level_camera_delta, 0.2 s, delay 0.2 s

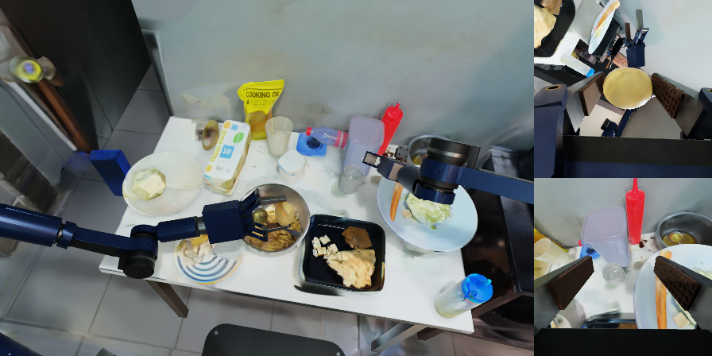R 313 719 552, 7 67 74, 95 17 -25, 74. L 40 680 376, 99 -12 12, -17 -81 56, 58. Camera 931, 0 82 57, 100 0 0

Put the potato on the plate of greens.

R430472526518471517501 L500500500500500500496
